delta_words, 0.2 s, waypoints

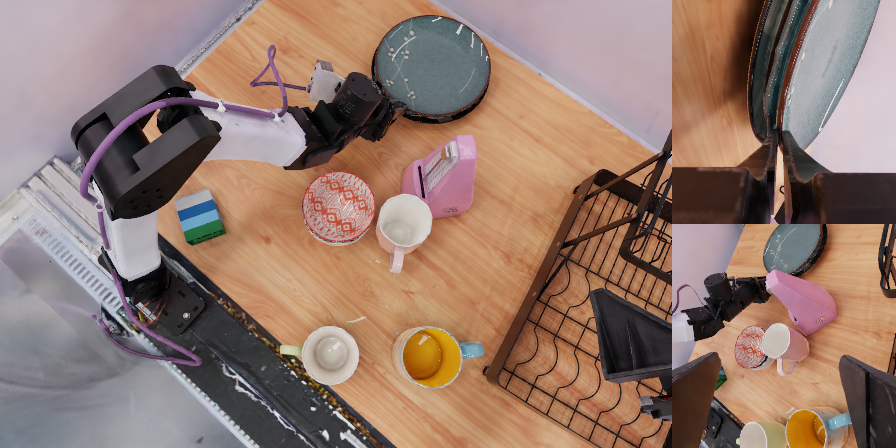R 268 405 23, 0 30 95, 80 58 -18, 86. L 108 707 403, 48 54 68, 32 -84 44, 4. Camera 763, 0 97 25, 100 0 0

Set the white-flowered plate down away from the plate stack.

R right 0 tipaway 0 L left 13 up 7 near 16 tipright 1 close 4
